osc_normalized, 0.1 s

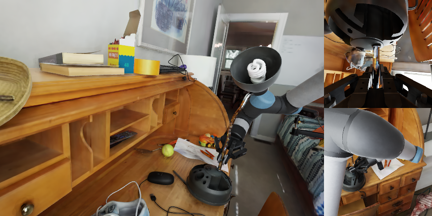R 465 -159 316, 19 85 -49, -98 17 -9, 11. Camera 459 477 645, 38 -89 -26, -91 -41 10

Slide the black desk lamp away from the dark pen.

[0.010, 0.001, 0.011, 0.001, 0.019, 0.000, 1.00]
